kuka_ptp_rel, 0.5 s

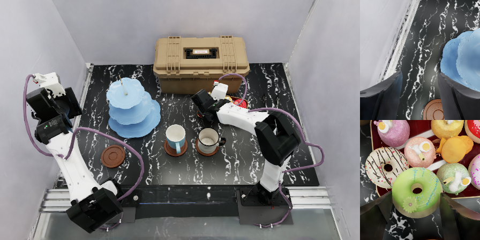R joints 40 105 69 -25 40 50, 376 -114 78, 70 -26 -66, -37 -93 -2, 62. L joints 34 60 67 -38 14 8, 277 443 286, 84 27 -48, 31 -95 1, 49. Camera -184 20 947, 51 2 -86, -1 -100 -3

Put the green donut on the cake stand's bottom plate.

R: PTP_REL {A1 0.05, A2 0.30, A3 0.10, A4 -0.17, A5 0.05, A6 0.05}
R: GRIP(55.1)
L: GRIP(50.1)
